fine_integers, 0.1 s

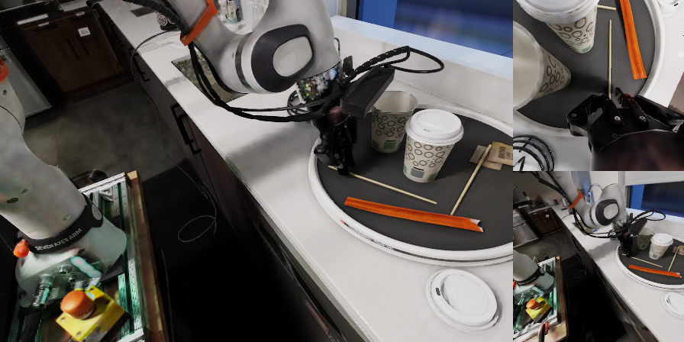R 563 -123 41, 16 -27 -95, -87 -49 0, 22. Camera 278 -488 473, 18 71 -68, 91 -38 -16
56280,-12328,4118,25555,-14863,4089,2160

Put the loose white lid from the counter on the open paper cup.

56334,-12270,4328,25615,-14821,4042,2158
